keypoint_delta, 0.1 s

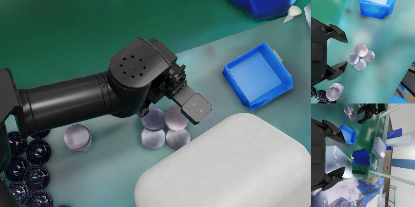R 443 875 269, -51 60 62, 77 -1 64, 92. L 4 1054 180, -1 99 -13, -71 -10 -69, 75. Camera 1091, 0 99 16, 100 0 0

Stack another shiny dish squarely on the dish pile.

L530503491511489468499504488
